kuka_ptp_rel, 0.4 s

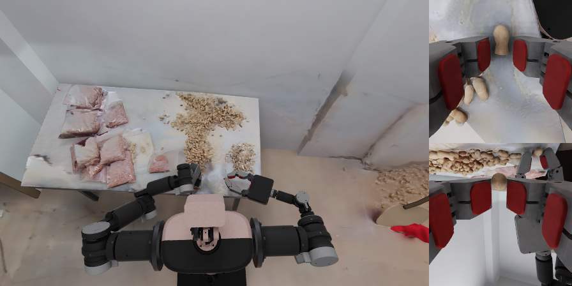R joints -108 76 -97 111 90 -55 -82, 389 -106 90, 41 90 -15, -91 42 4, 14. L joints -127 -113 161 -84 -23 109 34, 373 76 10, 14 -7 -99, -88 45 -16, 32. Camera -103 -20 1335, 51 -2 -86, -3 -100 0

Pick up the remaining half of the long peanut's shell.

R: GRIP(13.1)
L: PTP_REL {A1 0.75, A2 -2.22, A3 -2.94, A4 -1.08, A5 2.61, A6 3.89, A7 2.04}
L: GRIP(54.0)
